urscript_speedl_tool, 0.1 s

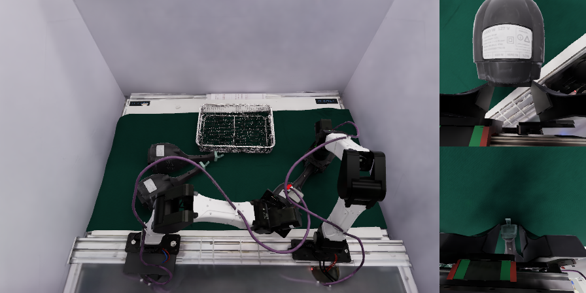R 359 947 490, 16 97 17, 74 0 -68, 47. L 167 907 269, 39 78 49, 75 3 -66, 86. Camera 964, -3 84 54, 100 4 0

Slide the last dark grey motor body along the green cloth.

speedl(in_tool([-0.014, 0.000, -0.003, -0.01, 0.06, 0.01]), a=5) # right
rq_move(115) # right
speedl(in_tool([0.001, -0.002, 0.006, 0.00, 0.00, 0.00]), a=5) # left
rq_move(0) # left
